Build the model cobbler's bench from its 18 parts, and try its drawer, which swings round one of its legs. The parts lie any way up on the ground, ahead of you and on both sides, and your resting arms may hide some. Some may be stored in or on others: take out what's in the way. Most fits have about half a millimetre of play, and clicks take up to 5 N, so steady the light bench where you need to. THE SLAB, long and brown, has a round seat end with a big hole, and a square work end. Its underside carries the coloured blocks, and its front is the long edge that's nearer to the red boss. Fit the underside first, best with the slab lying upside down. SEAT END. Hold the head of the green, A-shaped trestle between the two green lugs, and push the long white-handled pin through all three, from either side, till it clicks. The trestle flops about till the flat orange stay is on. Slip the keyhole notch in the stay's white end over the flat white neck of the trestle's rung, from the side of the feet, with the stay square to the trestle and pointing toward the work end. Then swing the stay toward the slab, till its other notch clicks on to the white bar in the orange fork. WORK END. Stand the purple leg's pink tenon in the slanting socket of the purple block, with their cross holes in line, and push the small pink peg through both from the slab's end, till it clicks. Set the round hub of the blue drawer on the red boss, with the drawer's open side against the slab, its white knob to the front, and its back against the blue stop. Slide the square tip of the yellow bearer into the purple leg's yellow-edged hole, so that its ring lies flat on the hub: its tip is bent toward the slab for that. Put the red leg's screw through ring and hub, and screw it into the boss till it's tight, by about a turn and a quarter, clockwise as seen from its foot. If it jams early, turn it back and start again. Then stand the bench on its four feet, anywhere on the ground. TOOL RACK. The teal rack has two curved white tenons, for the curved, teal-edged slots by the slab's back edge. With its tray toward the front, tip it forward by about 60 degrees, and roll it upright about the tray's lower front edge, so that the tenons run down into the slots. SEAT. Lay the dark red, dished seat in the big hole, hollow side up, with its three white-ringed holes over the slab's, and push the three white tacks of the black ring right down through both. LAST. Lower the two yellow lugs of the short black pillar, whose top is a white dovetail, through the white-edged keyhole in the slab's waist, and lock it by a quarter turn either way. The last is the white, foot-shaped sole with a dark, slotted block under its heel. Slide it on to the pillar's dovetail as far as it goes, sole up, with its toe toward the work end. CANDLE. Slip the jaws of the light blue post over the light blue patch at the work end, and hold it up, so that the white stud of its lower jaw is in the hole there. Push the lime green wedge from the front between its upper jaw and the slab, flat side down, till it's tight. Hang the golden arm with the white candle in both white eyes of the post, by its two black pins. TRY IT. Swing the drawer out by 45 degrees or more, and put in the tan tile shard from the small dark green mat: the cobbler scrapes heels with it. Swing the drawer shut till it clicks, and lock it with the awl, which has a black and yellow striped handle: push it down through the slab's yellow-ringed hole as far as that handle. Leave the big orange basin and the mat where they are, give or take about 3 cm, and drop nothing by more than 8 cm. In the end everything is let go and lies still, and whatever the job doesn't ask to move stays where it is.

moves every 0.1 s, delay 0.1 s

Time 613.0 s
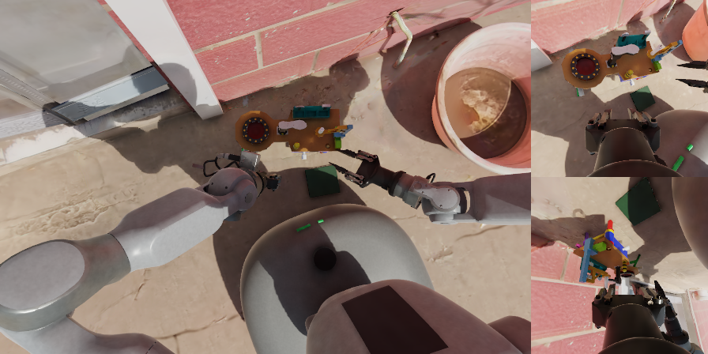C587 R549728276425551543450501413039e669625249 L507738263529594516593475474039e426607216

hold
hold
hold
hold
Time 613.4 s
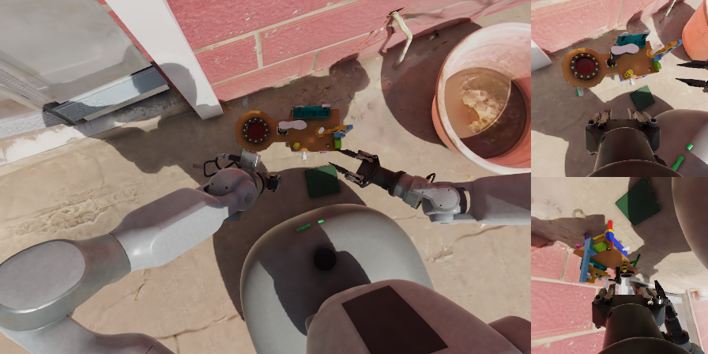C587 R549728276425551543450501413039e669625249 L507738263530594516593475474039e426607216

hold
hold
hold
hold
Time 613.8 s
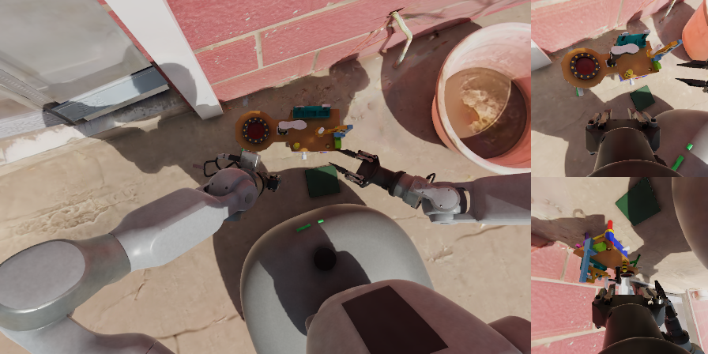C587 R549728276425551543450501413039e669625249 L507738263530594516593475474039e426607216

hold
hold
hold
hold
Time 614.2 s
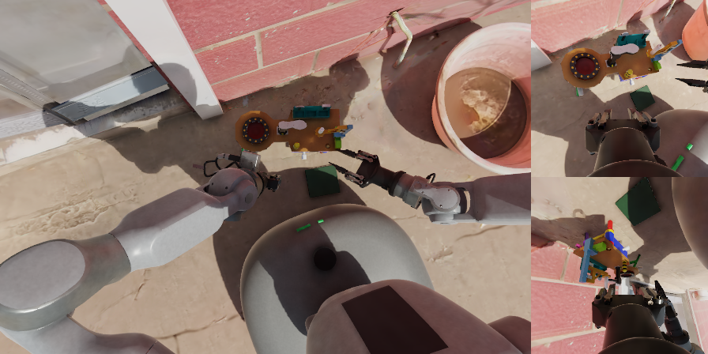C587 R549728276425551543450501413039e669625249 L507738263530594516593475474039e426607216

done
